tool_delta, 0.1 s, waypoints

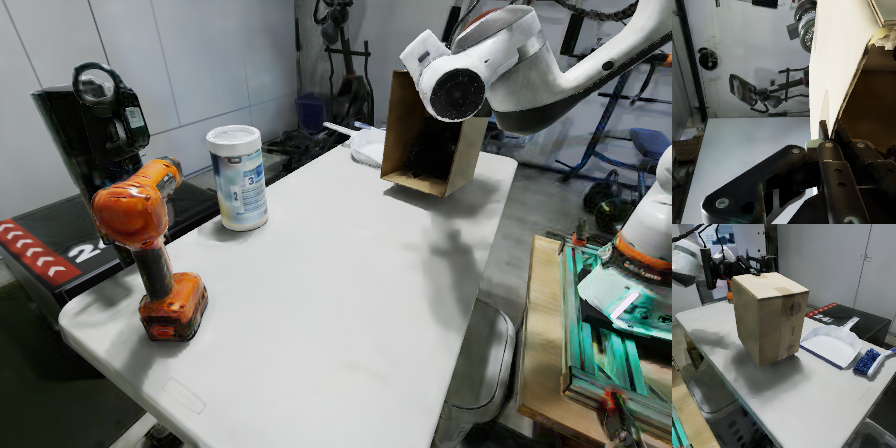R 225 123 803, 17 8 98, 0 100 -8, 5. Camera 439, 2 56 83, 100 -3 0

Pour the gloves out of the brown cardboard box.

R502501511521504494496
